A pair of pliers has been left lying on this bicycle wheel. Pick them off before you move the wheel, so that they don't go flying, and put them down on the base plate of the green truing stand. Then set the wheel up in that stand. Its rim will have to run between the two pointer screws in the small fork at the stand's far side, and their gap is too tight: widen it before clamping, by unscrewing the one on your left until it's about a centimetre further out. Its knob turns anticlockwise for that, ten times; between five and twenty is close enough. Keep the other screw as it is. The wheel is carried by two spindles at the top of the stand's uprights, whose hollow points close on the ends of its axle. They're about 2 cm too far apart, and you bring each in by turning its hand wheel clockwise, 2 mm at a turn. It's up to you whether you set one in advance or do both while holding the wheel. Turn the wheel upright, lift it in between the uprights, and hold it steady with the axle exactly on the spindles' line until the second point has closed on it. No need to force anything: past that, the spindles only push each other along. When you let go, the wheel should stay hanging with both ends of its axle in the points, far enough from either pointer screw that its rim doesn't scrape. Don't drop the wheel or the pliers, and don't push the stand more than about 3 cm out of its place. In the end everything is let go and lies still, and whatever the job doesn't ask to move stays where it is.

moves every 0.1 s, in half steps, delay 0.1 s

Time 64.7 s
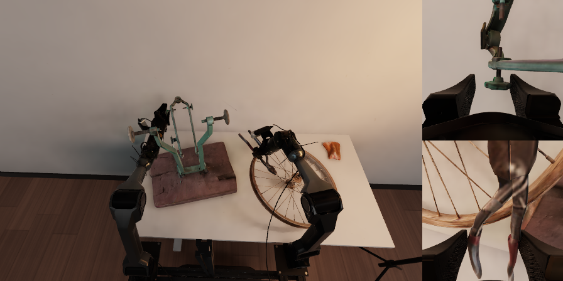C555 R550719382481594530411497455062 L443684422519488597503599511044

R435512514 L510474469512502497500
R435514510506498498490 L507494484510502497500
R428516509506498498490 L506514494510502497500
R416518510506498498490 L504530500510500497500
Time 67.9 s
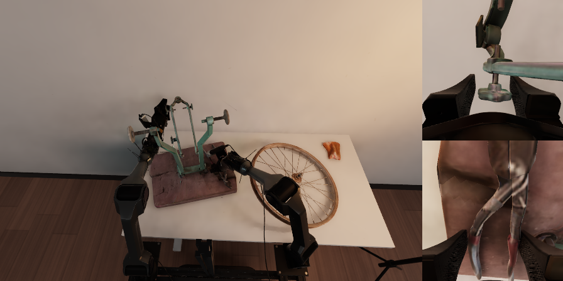C555 R505749378482592534411500454062 L442684430520483597504599517044

R496510500
R496508500
R498508498
R498506498
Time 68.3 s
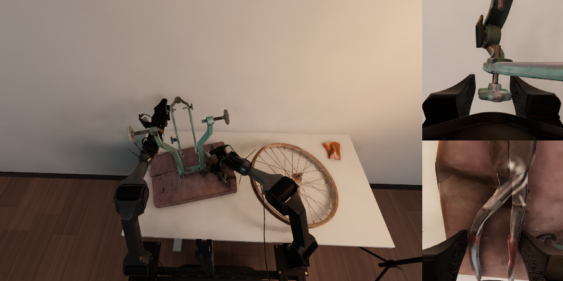C555 R505750379482592535411500454061 L442684430520483597504599517044

R498506498
R498504498
R498504498
R500504498
R498504498
R500504498
R500504498
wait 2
R500502500500500500514 L500492500
R500502500498500500513 L502484498
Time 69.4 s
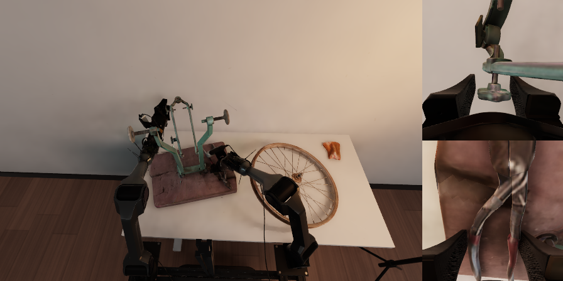C555 R504750379482592535411501454062 L442684430520483597504599517044

R500502500498500500511 L508476469
R504494500 L514470443
R504492500 L514474441
R510462499 L513478451
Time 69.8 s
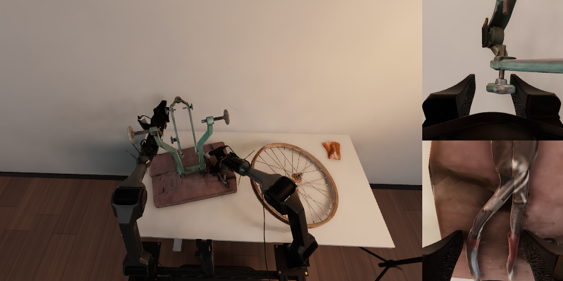C555 R504751379482592535412501453072 L442683425520486597503599513044

R514434499 L513476461508500497500
R518408497 L514474463510500497500
R514416501 L512474473512500497500
R514414493501502510500 L509496487512502497500
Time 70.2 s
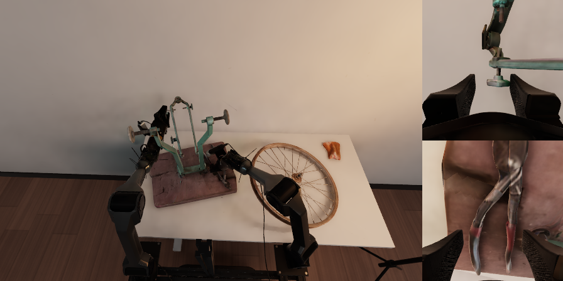C555 R505743377482593533412501452072 L443684418519488597503599512044

R511414481497502518500 L506518500510502497500
R511414477495502520500 L504532506508502497500
R504422472494502528500 L496538534
R500430466492502535500 L488542561
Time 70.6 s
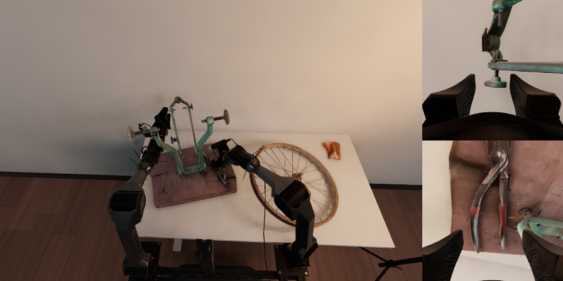C555 R505732375474591532413492452072 L444686419520484597504599516044

R498446470492502531500 L486530565
R492438474496504536500 L488520559
R490428477499508542500 L488518555
R493418478501512550500 L492488533494500500500
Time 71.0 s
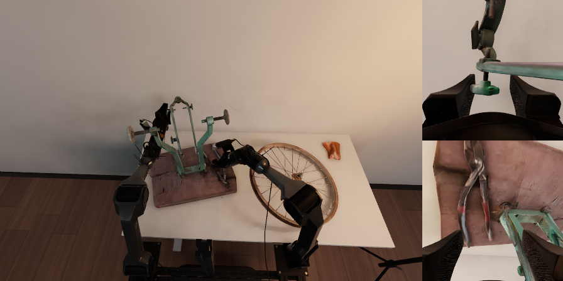C555 R503724368457586527416472454072 L442686428520480596505598520044

R495414484503514552500 L497460512494500502500
R501416492505516550500 L506454474
R508420495507518546500 L514450443
R510434499506516536500 L516462439
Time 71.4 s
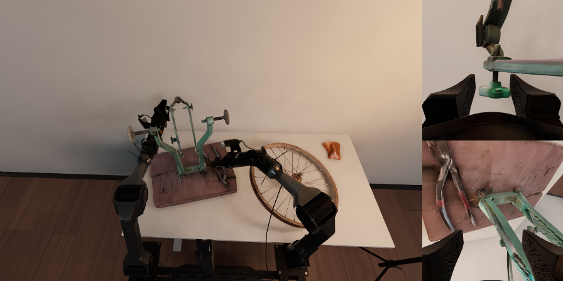C555 R502714365440574531422453460072 L441683428520484597503599515044

R518432503506520536500 L515480447
R526426504507524538500 L515480449508500497500
R537424508509528540500 L512504469510500497500
R543424509509532540500 L507532491510500497500
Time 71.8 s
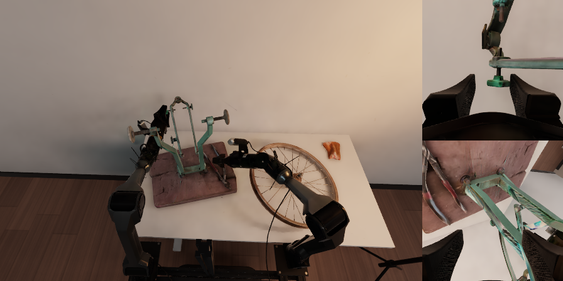C555 R504705365430560539428438467072 L443684419520487597503599512044

R535444510508524528500 L504530502508500497500
R537454512506526524500 L498536532
R543462513503528522500 L492536559
R543466511501528520500 L490526563
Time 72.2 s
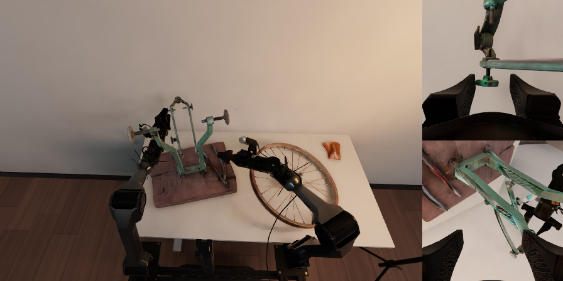C555 R509698366428548550435429475072 L443687420520483597504599516044

R551470515499534520500 L490520559
R557476516499540520500 L490516555
R561484520495544520500 L492492535494500500500
R563490520493546520500 L497464512494500500500
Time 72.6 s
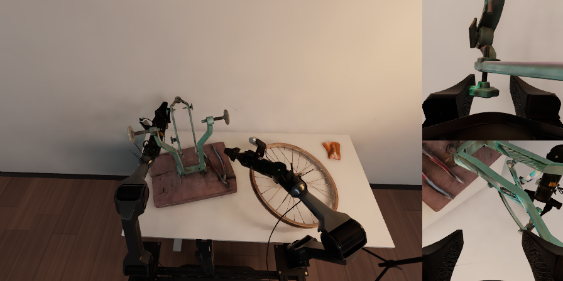C555 R517696369436542565438422490072 L442686430520481596505598519044

R545490513495534516500 L500464500
R539490513497532514500 L508460469
R533488514499534516500 L514462443
R529488512499530514500 L514472443
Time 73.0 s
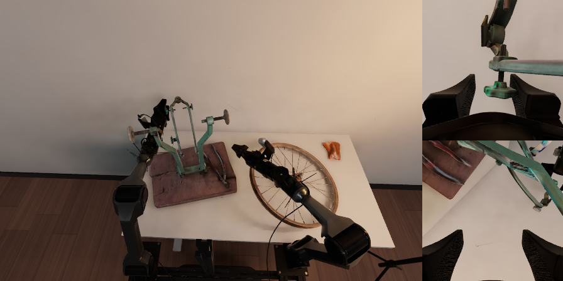C555 R524696371446541574443418503072 L441683427520484597504599515044

R525478516505532520500 L515482447
R521470521510534525500 L517480451508500497500
R511454519516532533500 L512504469510500497500
R503442518522528537500 L507532491510500497500
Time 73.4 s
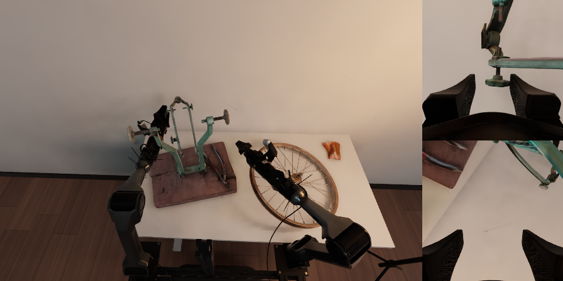C555 R527694375459533585455412513072 L443684419519487597503599513044

R497452510520516527500 L504530502510500499500
R492454505518510527500 L498534532
R486452501520506529500 L492534559
R484454499518504527500 L488526563
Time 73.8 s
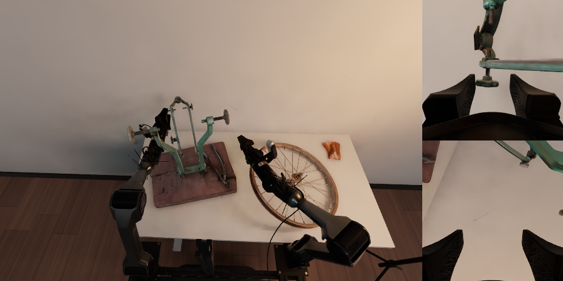C555 R526687376462518591471405507072 L443687422520482596504598518044

R478442493522500531500 L490520559
R471434488524496534500 L490516555494500500500
R461424481525490540500 L492496535492500501500
R456420477525486542500 L497476514492500501500
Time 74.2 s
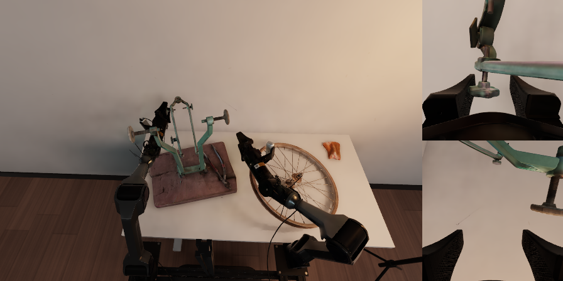C555 R522679375460504592486401498072 L442686429520480596504598520044

R463428488520488531500 L500480504494500500500
R472438500513492519500 L500482502
R480446507511496511500 L500486500
R484456507507496508500 L500492502
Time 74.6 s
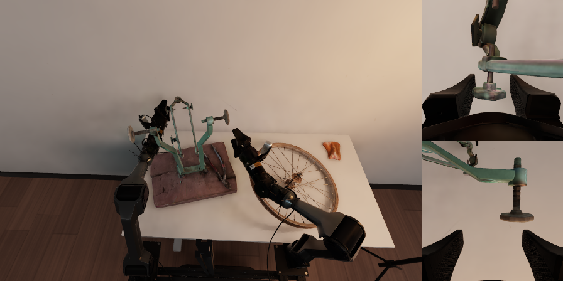C555 R516669374456489589503401489072 L441685430520484597504599516044

R486464505506496506500 L500492502
R488470505504496504500 L500492502
R488474505504496502500 L500494500
R488476505
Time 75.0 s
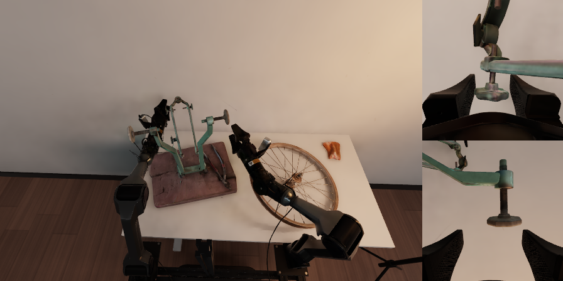C555 R515666375456486589506401487072 L441684430520483597504599516044

R490476505502496502500
R492478503
R494484500
R496488500
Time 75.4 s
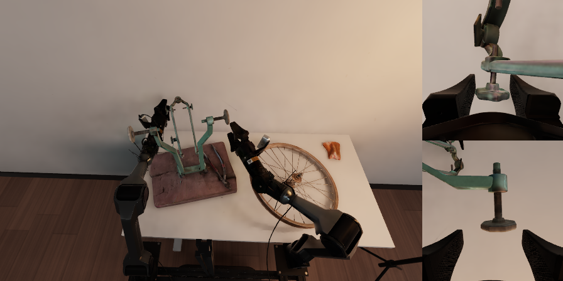C555 R513663376455485588507401487072 L441684430520483597504599516044

R498492500
R498492500
R498492500
R500490500
R500492500
R500494500
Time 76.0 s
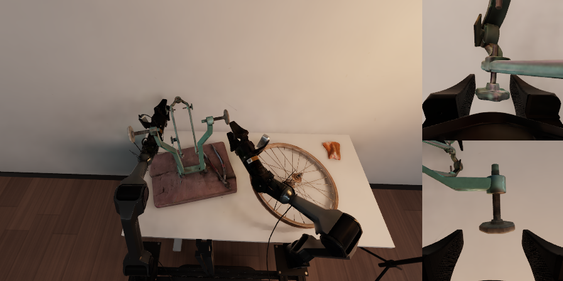C555 R513663376454485588507401487072 L441684430520483597504599516044

R502496500
R502496500
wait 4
R505492508502502502500 L502492500
R507488514504504504500 L502484498
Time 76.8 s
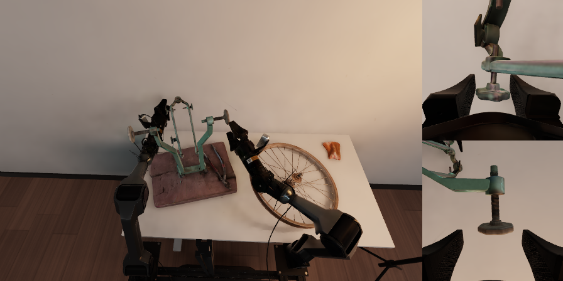C555 R513662376454485588507401487072 L441684430520483597504599517044

R499486522504502504500 L508476471
R488492529 L512474443
R486494525 L512480441
R482496527 L514482445
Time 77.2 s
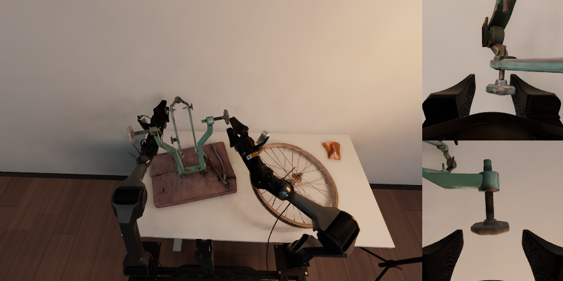C555 R512660380455482588509402485072 L442683424519487597502599513044

R478498532 L515482447508500497500
R482512527 L510508467510500497500
R489526517 L507536487510500497500
R495526508 L504532500510502497500
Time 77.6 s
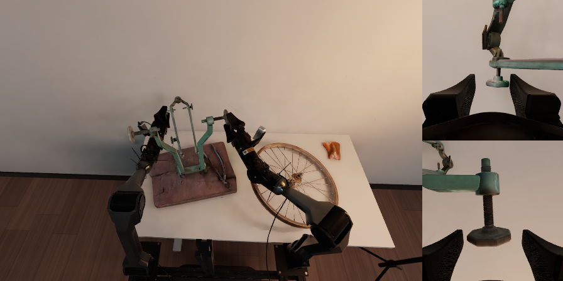C555 R510660384456482588509402484072 L443684419519486597502599514044

R492532529 L498538526
R487540553 L491542553
R486542563 L488538563
R486534561 L488522559
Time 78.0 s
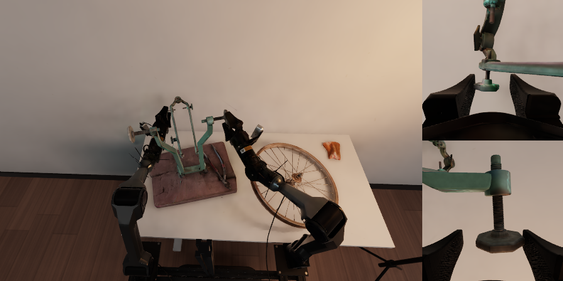C555 R509661389456478587510402481073 L443687424520479596504598520044

R486530559492500497500 L487518553494500498500
R490490535490500495500 L492492531492500499500
R495450510490500495500 L497464510492500501500
R502444474492500495500 L506462476492500501500
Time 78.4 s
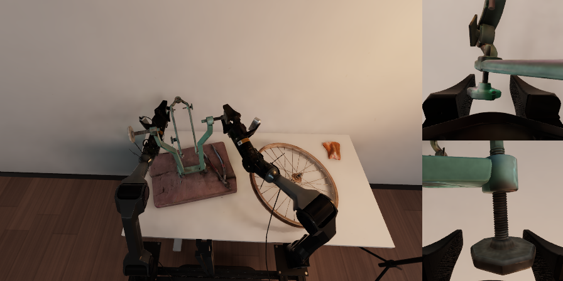C555 R507659395456480587509402482073 L441685430520480596505598519044

R512440443 L513462447
R514450433 L514476439
R513460431502500506500 L514484441
R516466433507500508500 L514484445508500497500
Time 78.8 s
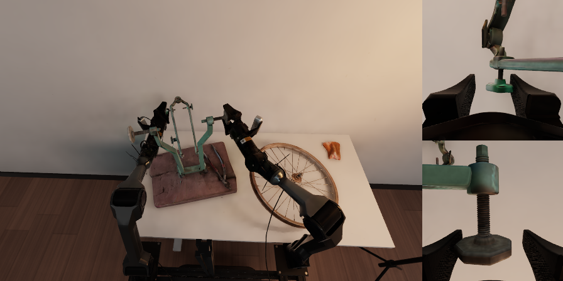C555 R508657389455489589504401490074 L442684423520488597503599512044

R513492455511500509500 L510498463510500497500
R509516477513502509500 L505516484510500497500
R504540496511502509500 L502534500508500497500
R500538498506500506500 L502532504
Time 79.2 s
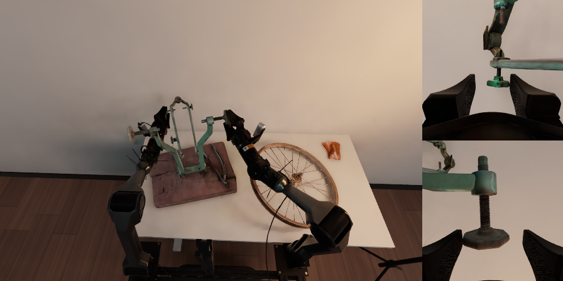C555 R510658385456484588508401486074 L443684418520483597503599517044

R490544525 L496538528
R483544549 L491542553
R484542559 L488538563
R484536561 L488522559
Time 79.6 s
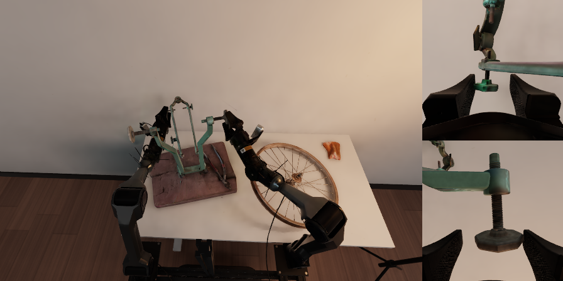C555 R509661389456478587511402481074 L443687424520480596504598520044

R484532557492500497500 L487518553
R488492535490500495500 L492490531492500501500
R493448509490500495500 L497464510492500501500
R502440472492500495500 L504464476494500500500
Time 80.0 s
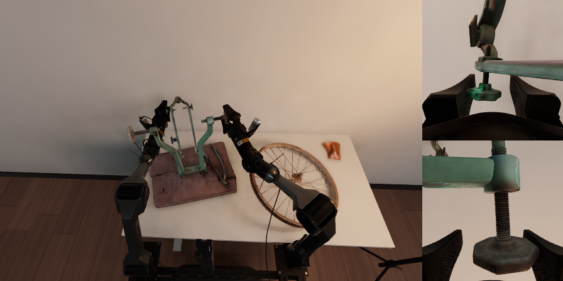C555 R507660395456480588510402482074 L441685430520481596504598519044

R512438443 L511464447
R513450431 L514476439
R513462431 L514482441
R516464433509500507500 L514486445506500498500
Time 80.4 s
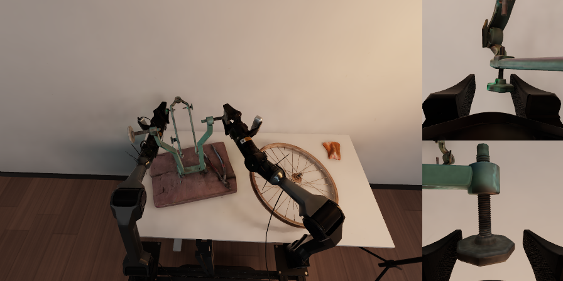C555 R508657389455489589504401490074 L442684423519487597502599512044

R511490453511500509500 L510500465510500497500
R509516477511502509500 L507516484510500497500
R504542496511502509500 L504532500510500497500
R500538498506500506500 L502532504506500498500
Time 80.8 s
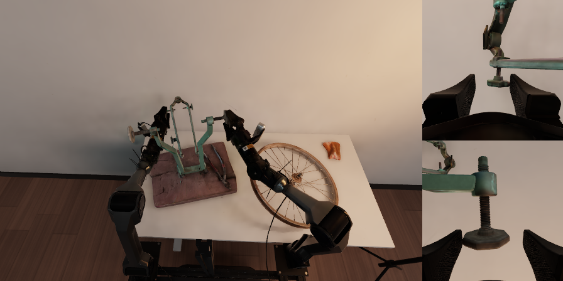C555 R510658385456485589507401487074 L443684418519484597503599516044

R490542525 L498538528
R483542549 L491542553
R484540561 L488538563
R484536561 L488522559
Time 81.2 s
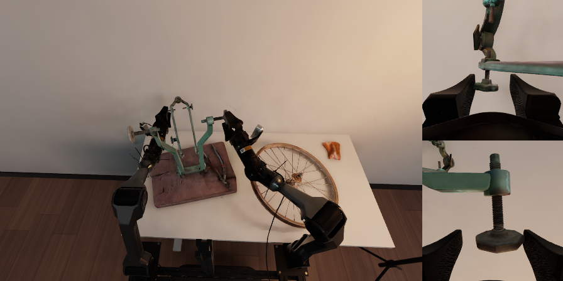C555 R508661389456478587511402481075 L443687424519479596504598520044

R484532557494500496500 L487516553494502500500
R490492535490500495500 L492492531492500501500
R495450510490498495500 L497464510492500501500
R502440472492498495500 L504462476492500499500
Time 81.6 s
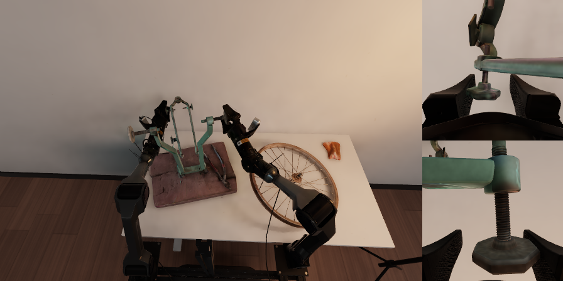C555 R506659396456481588509402484075 L441685430519481596504598518044

R512436441 L511462447
R518450433 L514476439
R516464433 L516482441
R516464433509500507500 L516486445508500497500
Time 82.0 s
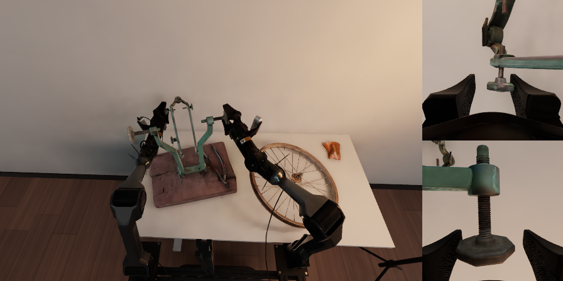C555 R508658389455489588504401490075 L442684423519488597503599512044

R513488455511502509500 L514500463510500497500
R509514477511502509500 L509516483512500497500
R506542496511502509500 L504532500508502497500
R500538498506500506500 L504530504
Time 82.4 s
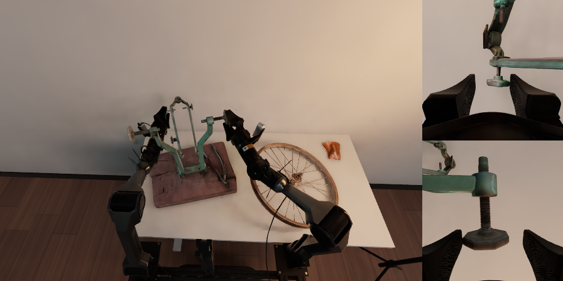C555 R510659384456484588508401486075 L443684418519483597504599517044

R490542525 L498538528
R485542551 L489542553
R486540561 L488540563
R484534561 L486524559
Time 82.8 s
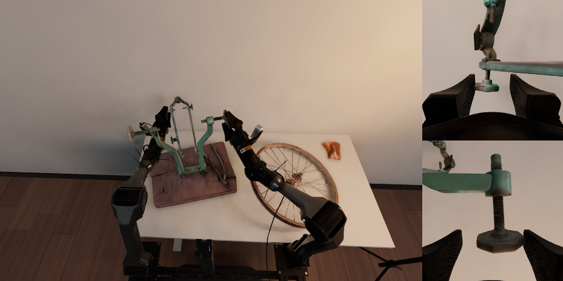C555 R509661388456480587510402483075 L443687423520481596505598519044

R484530557494500496500 L487516553
R490490535492500495500 L492490531492500501500
R495450510490500495500 L497462508494500500500
R502442472492500495500 L506462476
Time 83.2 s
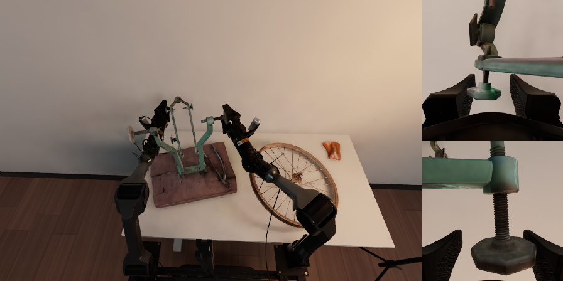C555 R506659396455481587509402483075 L441685430520482596505598518044

R512438443 L513464447
R513450431 L514478439
R513462431 L514484441
R516468435507500508500 L514486445
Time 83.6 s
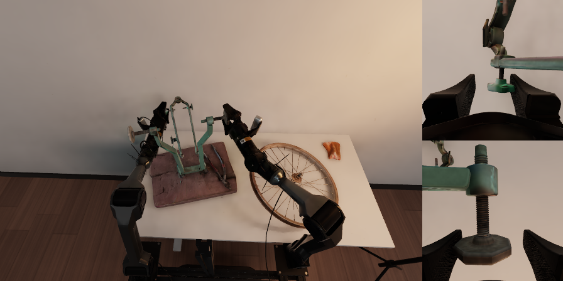C555 R508657390455488589504401489075 L442683423520486597503599514044

R513492455509500509500 L510500465508500497500
R508516475511502509500 L507516484510500497500
R504540494511502509500 L504532500508500497500
R500538498508500505500 L504530502
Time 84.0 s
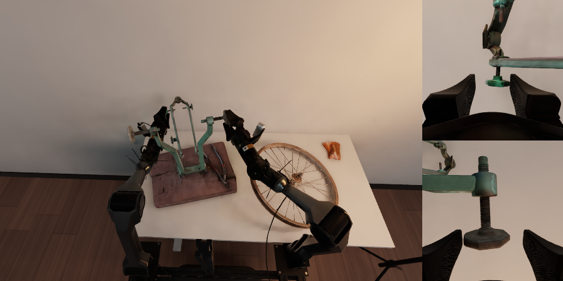C555 R510659385456484588508401486075 L443684418519483597503599517044

R488542525 L498536528
R483542549 L491540553
R484540561 L488538563
R484536561 L488524559
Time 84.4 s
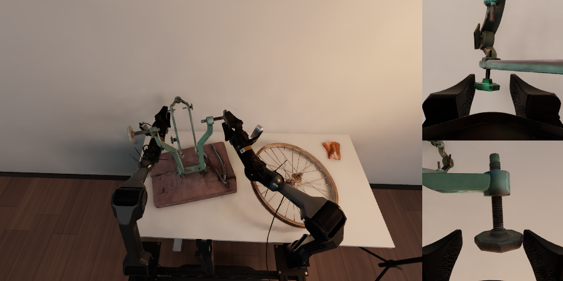C555 R508661389456478587511402481075 L442687424520480596504598520044

R484532557492500497500 L488518555
R488488533490500495500 L494490530492500501500
R493448509490500495500 L497464510492500501500
R502442472492500495500 L506462474
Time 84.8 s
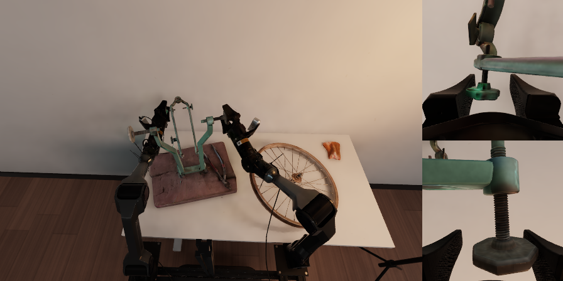C555 R506659396456481588509402483075 L441685430520482596504598518044

R512438443 L513462447
R513450431 L514476439
R513462431 L514484441
R515464431507500508500 L514486445506500498500
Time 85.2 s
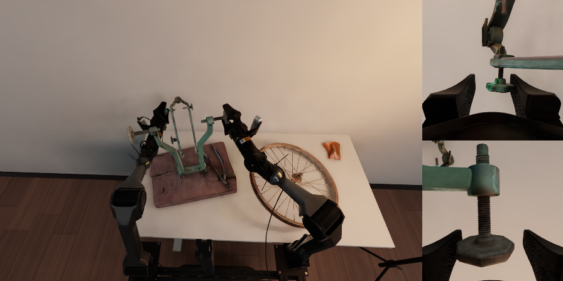C555 R508657390455488589504401489075 L442683424519487597503599513044

R513490455509500509500 L512502465510500497500
R509518477511502509500 L507516486510502497500
R506542496511502509500 L504532500510502497500
R500538498506500506500 L504530502506502498500
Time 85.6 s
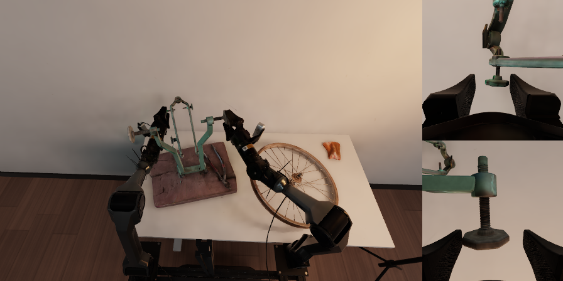C555 R510658385456485589507401487075 L443684419519484597503599516044

R490542525 L496536526
R483542549 L487540553
R484540561 L486538563
R484536561 L486524559
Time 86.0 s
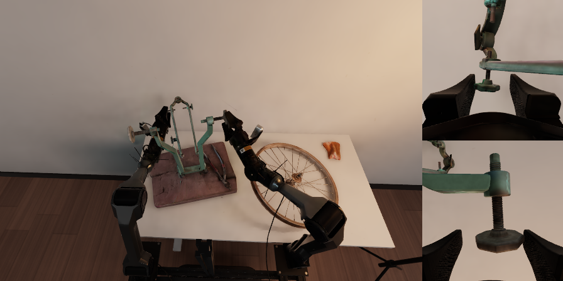C555 R508661388456480588510402482075 L443687423520480596504598519044

R484532557494500496500 L488520555494500500500
R487536541492500495500 L491522539492500501500
R491504519490498495500 L495502516492498501500
R494472502490498495500 L500480500492500501500
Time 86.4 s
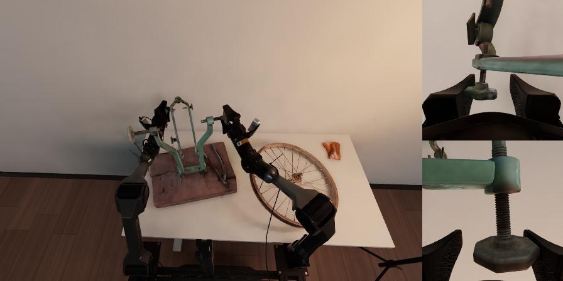C555 R507660395457477587511403480075 L441686430520480596504598520044

R494476498492498495500 L500482498494500500500
R500480496 L500486498
R502488496 L500496500
R502496496 L500506502
